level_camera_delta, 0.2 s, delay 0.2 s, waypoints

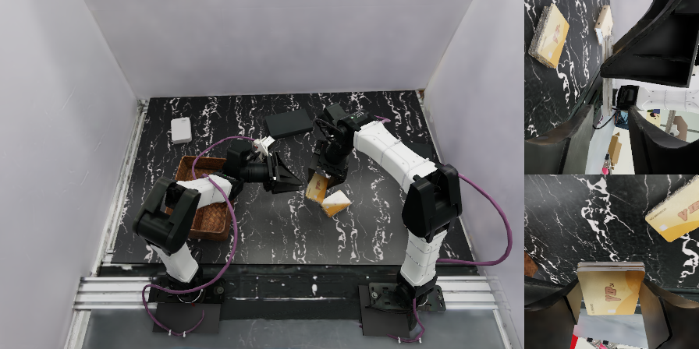R 148 827 472, -23 97 6, 93 24 -28, 54. L 74 813 455, 96 25 14, 26 -97 -5, 34. Camera 966, -2 86 51, 100 3 0

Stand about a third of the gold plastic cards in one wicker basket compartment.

R501501501501500500486 L500500500501500501499
